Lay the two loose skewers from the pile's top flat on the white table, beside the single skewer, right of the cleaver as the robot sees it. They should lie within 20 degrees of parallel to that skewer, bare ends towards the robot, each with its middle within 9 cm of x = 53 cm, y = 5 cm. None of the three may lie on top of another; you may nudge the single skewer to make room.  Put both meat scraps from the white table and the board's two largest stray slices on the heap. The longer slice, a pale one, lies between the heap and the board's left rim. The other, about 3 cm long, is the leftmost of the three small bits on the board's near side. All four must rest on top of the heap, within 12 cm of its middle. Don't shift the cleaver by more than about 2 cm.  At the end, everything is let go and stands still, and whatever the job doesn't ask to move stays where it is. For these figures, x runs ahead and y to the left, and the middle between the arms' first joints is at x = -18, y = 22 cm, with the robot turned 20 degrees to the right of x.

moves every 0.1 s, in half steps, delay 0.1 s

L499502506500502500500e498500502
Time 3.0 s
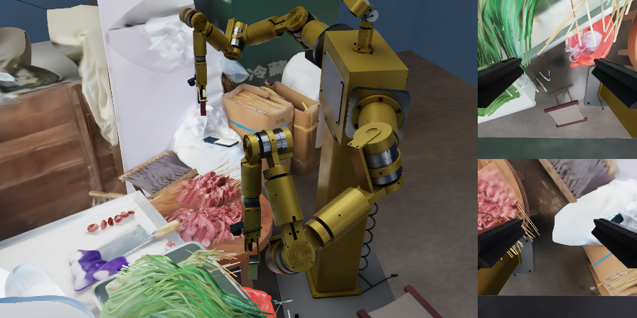C535 R461791745499600498483502599092e493740785 L508779513501600498490502599092e532732478

L500504522502510496500e491496507
L499508544505518493500e484494514
L501512564507526491500e475490523
L503516581507534489500e468488531
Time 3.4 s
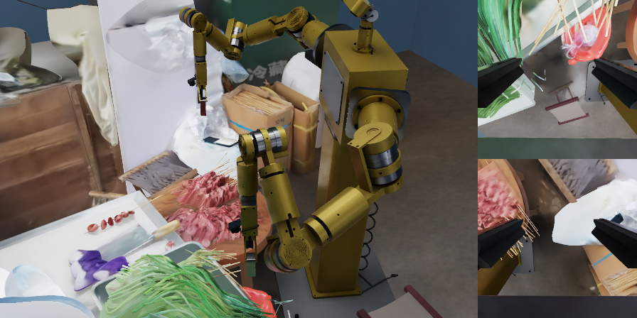C535 R461791745499600498483502599092e493740785 L508781521506600501502499600092e529731481

L507518595510538487500e463484538
L514520608512542485500e459480546
L519522615512544483500e456476553
L523524617512544481500e453470561
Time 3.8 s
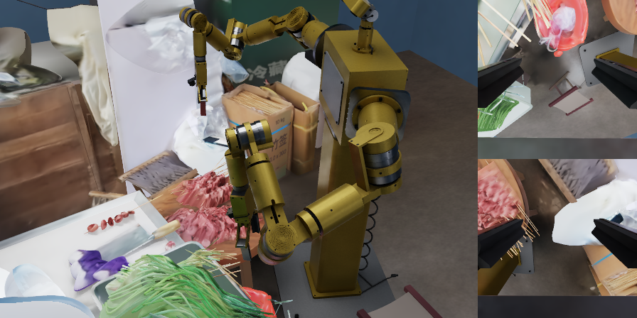C535 R461791745499600498483502599092e493740785 L511786544519598506532488594092e521727490

L527526620512544483500e452466567
L531532614510544485500e453462573
L530536608510542485500e457458580
L522538605509538489500e462456582
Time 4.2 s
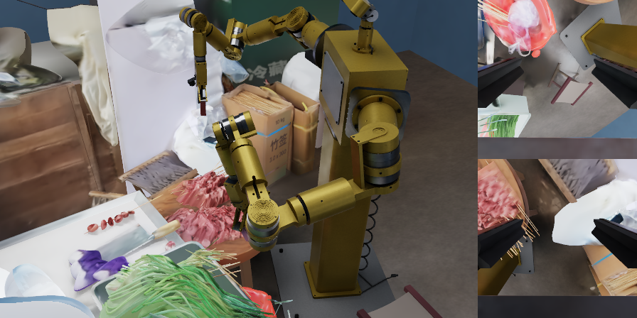C535 R461791745499600498483502599092e493740785 L517793570534594507558473577092e512720505

L515546596507534493500e466454587
L504552585506530497500e474452588
L489554575506528503500e480452586
L474558566505524507500e486452585
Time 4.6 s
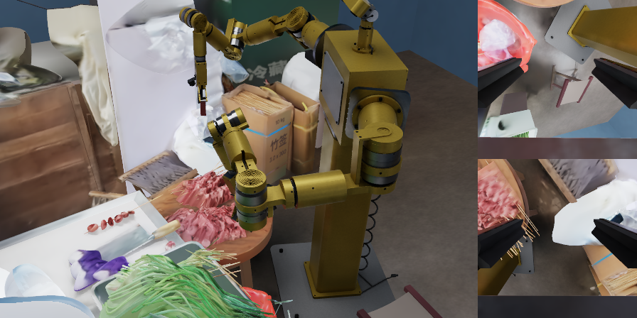C535 R461791745499600498483502599092e493740785 L519804589538592504574466559092e507711522

L458560552505522511500e493454584
L437560541502520516500e497456580
L423556525500518522500e501460579
L413548524501518524500e506462569
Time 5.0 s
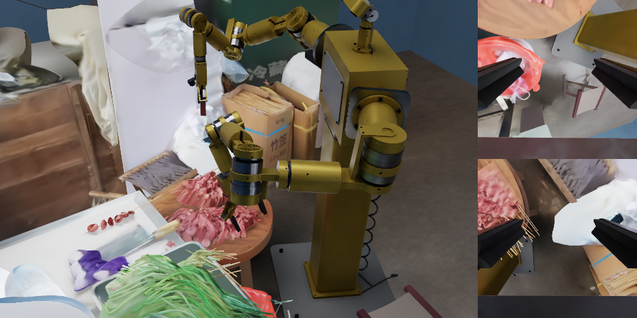C535 R461791745499600498483502599092e493740785 L507817599529596503585473545092e505703539

L404538515501518524500e509466565
L400526509499516526500e510470557
L401518503497514526500e510474549
L411508502500512522500e511478542
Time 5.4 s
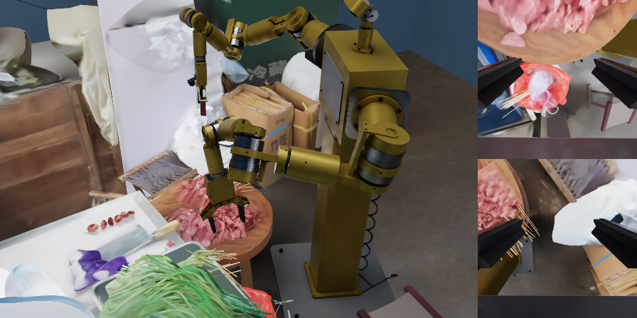C535 R461791745499600498483502599092e493740785 L486824602511599501594489533092e507697551

L426502500498510520500e509482531
L444498498498508516500e507488523
L470498501499506508500e504492515
L488498497e503498506
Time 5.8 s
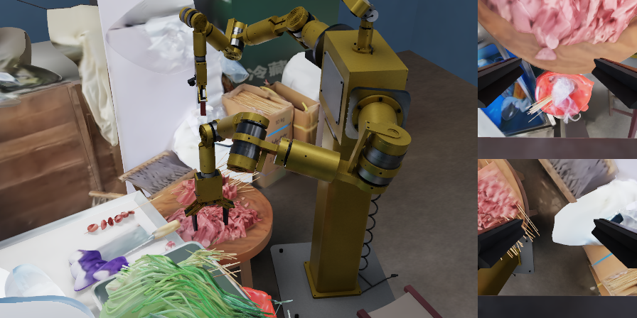C535 R461791745499600498483502599092e493740785 L474824602500600500596500528092e508694556

hold
hold
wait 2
L492520497500498500500e498520502
L479572488500496500500e497566508
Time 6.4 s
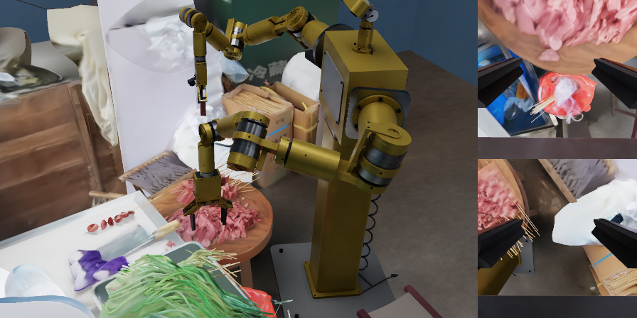C535 R461791745499600498483502599092e493740785 L472825602499600500596501528092e508697558

L476612477500494498500e499598510
L489598475500494498500e503584508
L504548486e502538502
L504512496
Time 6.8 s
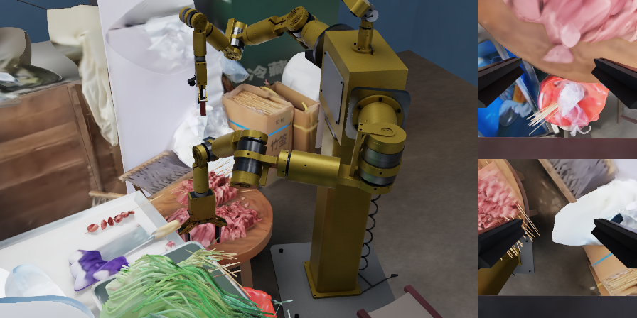C535 R461791745499600498483502599092e493740785 L470843598500600500595500531092e508709559

hold
hold
hold
hold
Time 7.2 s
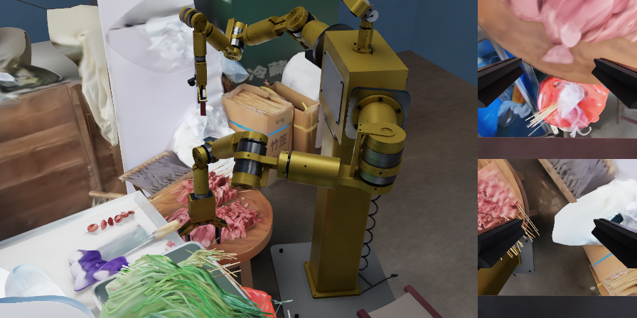C535 R461791745499600498483502599092e493740785 L469842598500600500595500531092e508710559

R500500500500500500460 L500506500500500500478
R500500500500500500460 L502510498500500500478
R500500500500500500460 L502512498500500500486
R500500500500500500460e501476524 L500510500
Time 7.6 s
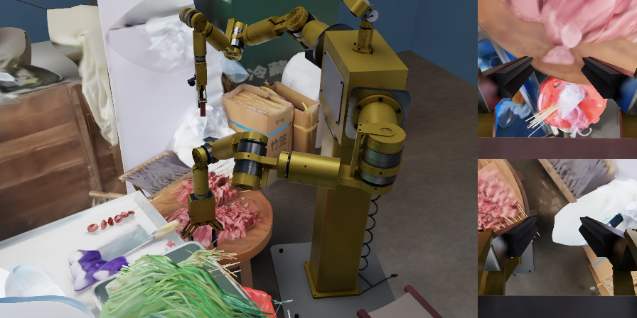C535 R461791745499600498483502599045e493739786 L469844598500600500595500531068e509710559

R500500500500500500475e501470530 L502510500
R497498508502500500488 L500508500
L502508498
R502502496 L502508498
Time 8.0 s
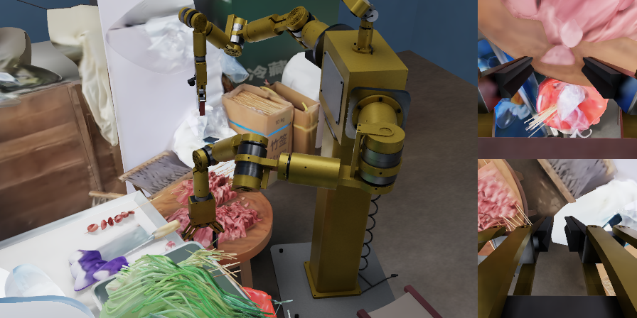C535 R461791745499600499483501599019e493737789 L469845598500600500595500531069e509712559

Re503474527 L500508500
Re503472527 L502508500
R499498508 L502506500
L500504500
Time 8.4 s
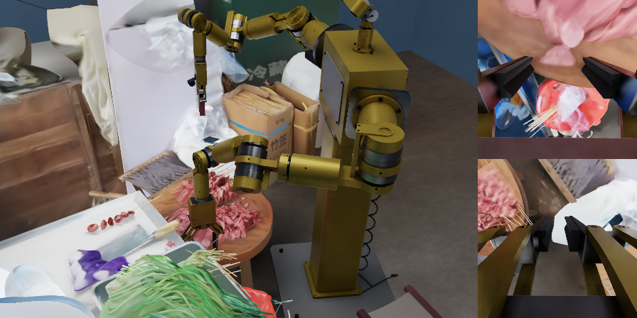C535 R461791745499600499483501599019e493734791 L469847598500600500595500531069e509713559

L500506500
Re502480518 L502506500
Re502478518 L502506500
R500498504 L500504500
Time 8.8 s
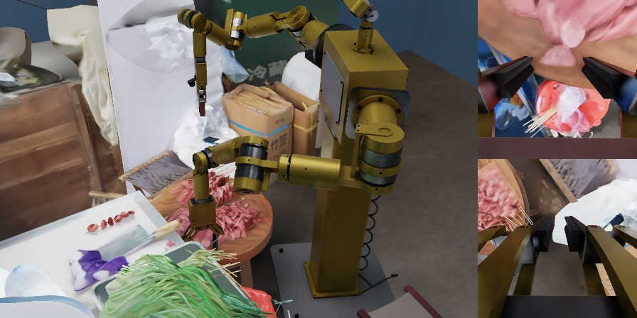C535 R461791745499600499483501599019e493733792 L469848598500600500595500531069e509714560

L502506500
L500506500
L500506500
Re503484512 L500504500
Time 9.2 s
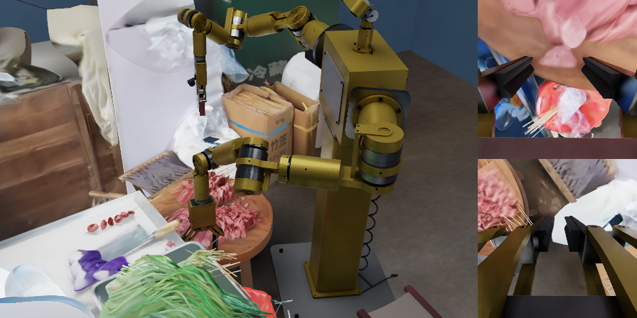C535 R461791745499600498483501599019e493731793 L469849598500600500595500531069e509715560

Re503486512
R500498504
hold
hold
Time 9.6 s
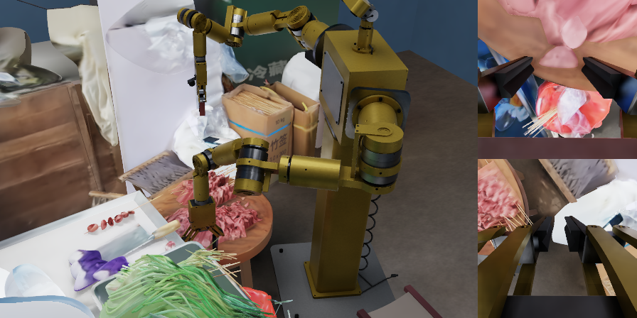C535 R461791745499600498483501599019e493730794 L469849598500600500595500531069e509715560

hold
L502500500500500500495
L502500500500500500495
L500500498500500500492
L498500498500500500492
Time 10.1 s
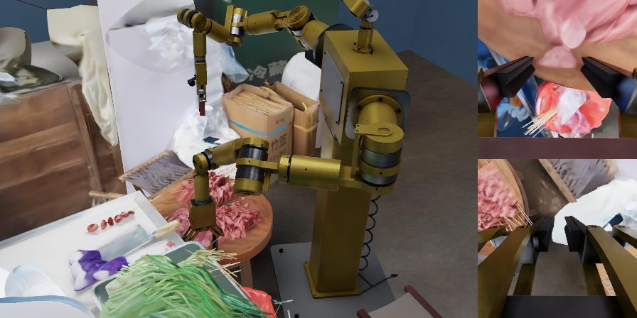C535 R461791745499600498483501599019e493730794 L469849598500600500595500531066e509715560

L498500500500500500492
L500502500500500500492
L496500500500500502492
L502500498498500500495
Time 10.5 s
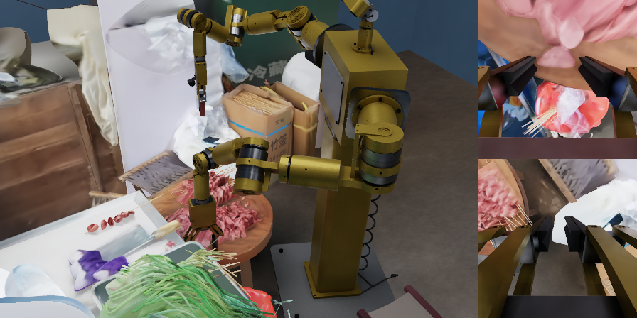C535 R461791745499600498483501599019e493730794 L470848599500600500595500530059e509715560

L492500499500500502492
L500502500500500500492
L500502498500500500495
L500502498500498500492
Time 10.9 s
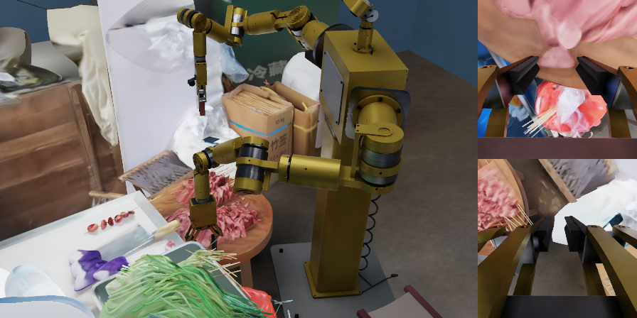C535 R461791745499600498483501599019e493730794 L470848599500600500595500530052e509715560

L494500497500500502492
L490502499500498502492
L498500498500498500492
L500500500500500500495
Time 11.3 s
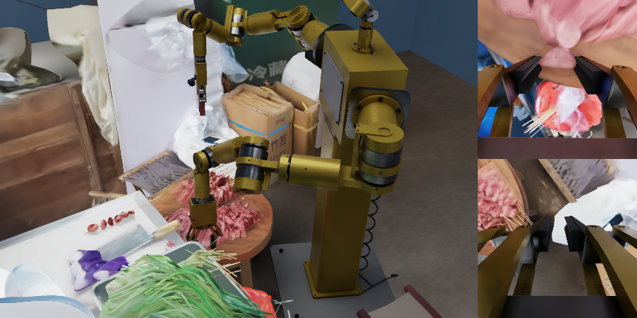C535 R461791745499600498483501599019e493730794 L470847599501600500595500531048e509714560

L500500498500500500495
L498490498500500500506
L499476494
L497470494
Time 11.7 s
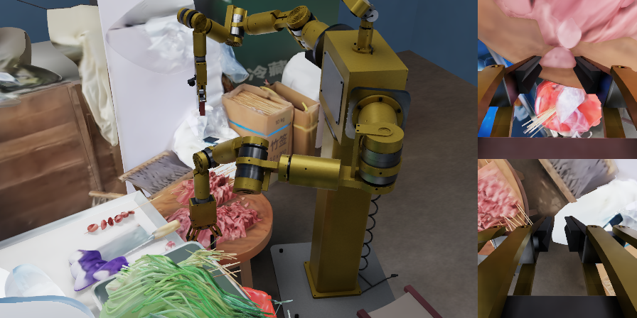C535 R461791745499600498483501599019e493730794 L470846598501600500595499530048e509713559

L496480496
L496480500
L498474502
L496470502
